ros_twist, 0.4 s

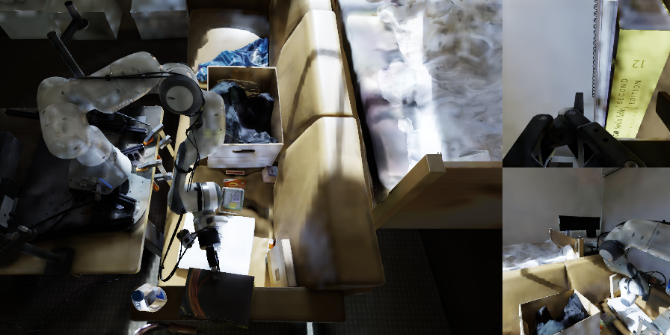R 397 -380 -58, 23 -97 2, 1 -2 -100, 70. Camera 508 -536 1063, 1 46 -89, 100 -2 0

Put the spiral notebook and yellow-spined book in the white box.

twist: {linear: {x: 0.001, y: 0.000, z: -0.002}, angular: {x: -0.01, y: 0.01, z: 0.00}}
gripper: {position: 0.011}
